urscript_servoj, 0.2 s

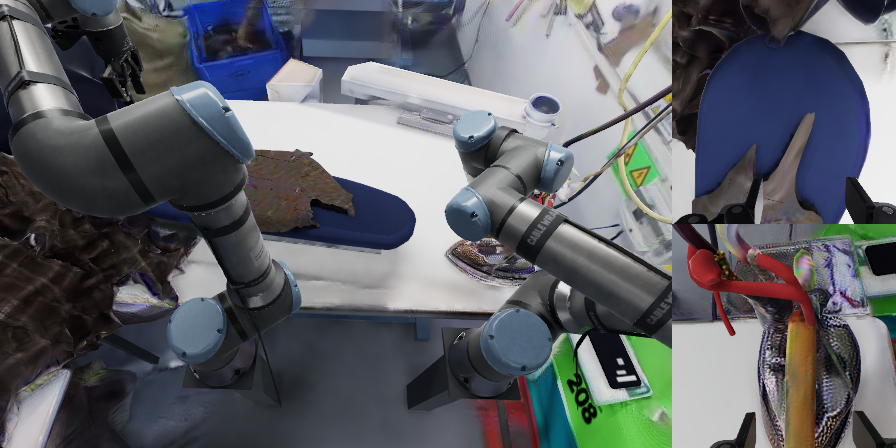R joints -47 -63 -130 -97 70 138, 296 -335 201, -1 -47 -88, -100 3 0, 68. L joints -54 -100 -78 -99 95 -55, 498 524 340, -14 0 -99, 99 0 -14, 59. Camera -187 40 953, 51 1 -86, 3 -100 1
servoj([-0.8170, -1.1014, -2.2640, -1.7014, 1.2295, 2.4070]) # right
rq_move(58) # right
servoj([-0.9492, -1.7393, -1.3547, -1.7332, 1.6537, -0.9655]) # left
rq_move(82) # left

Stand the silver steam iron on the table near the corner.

servoj([-0.9513, -1.0924, -2.3866, -1.5457, 1.1902, 2.2867]) # right
rq_move(59) # right
rq_move(81) # left
